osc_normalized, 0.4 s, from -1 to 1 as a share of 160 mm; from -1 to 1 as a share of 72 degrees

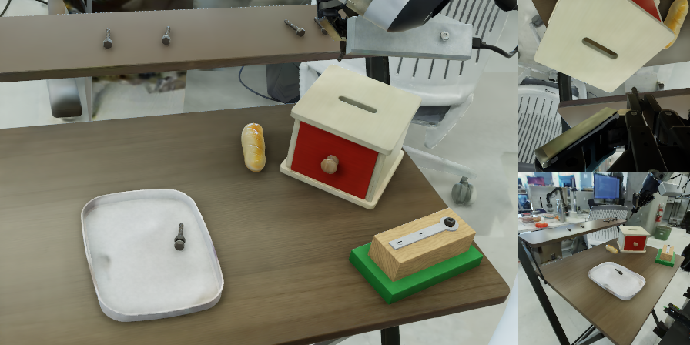R 712 -117 224, 52 -3 -85, 4 100 -1, 12. Camera -97 213 690, 74 -22 -63, -17 -98 15

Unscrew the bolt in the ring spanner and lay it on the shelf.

[0.240, 0.164, -0.009, -0.009, -0.100, -0.023, 0.99]
